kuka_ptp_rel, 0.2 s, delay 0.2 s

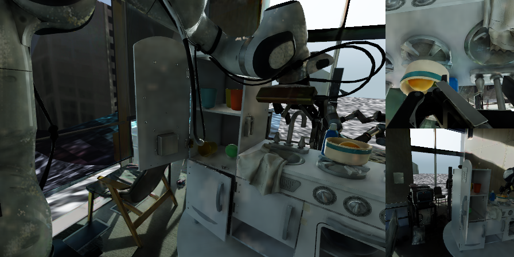R joints -14 2 -19 -109 7 145 -18, 598 -377 151, 50 -24 -83, 36 93 -5, 72. Camera -73 -353 266, 86 46 -24, 48 -88 3

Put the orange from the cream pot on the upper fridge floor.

PTP_REL {A1 -5.49, A2 10.42, A3 1.82, A4 14.41, A5 3.42, A6 -5.97, A7 -6.15}
GRIP(72.3)
